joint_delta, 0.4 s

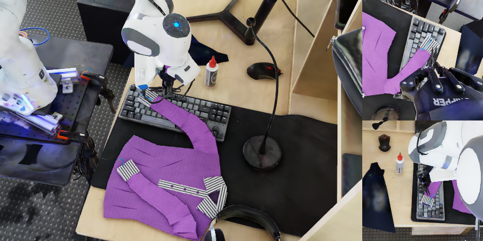R joints 5 9 -3 -141 15 142 -24, 444 44 98, -13 15 -98, -21 96 18, 19. Camera 608 -701 1120, -8 52 -85, 99 16 1

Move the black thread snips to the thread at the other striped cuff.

R501508499507495499506499
